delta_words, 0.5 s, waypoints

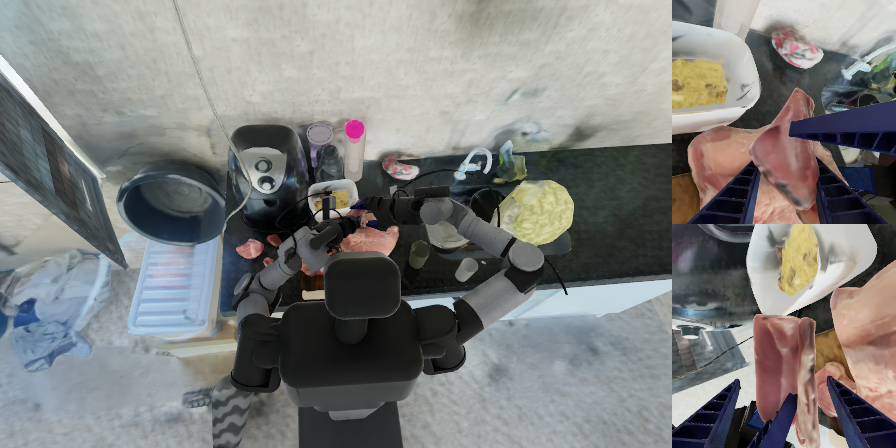R 68 1024 641, -78 53 34, 47 85 -25, 74. L 56 1032 636, 47 51 72, 84 -51 -18, 42. Camera 1222, 0 86 51, 100 1 0

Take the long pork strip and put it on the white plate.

R left 9 down 7 away 6 tipaway 0 close 74 L right 0 tipaway 0 close 42
